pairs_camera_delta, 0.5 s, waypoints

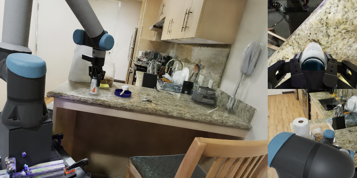R -230 -37 1041, -17 95 25, -72 -30 63, 47. Camera 342, 18 -95 -25

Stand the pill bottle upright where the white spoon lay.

position x=-1 y=+2 z=+0 rotation rx=-0.3 ry=-0.2 rz=+0.1 grip=+38
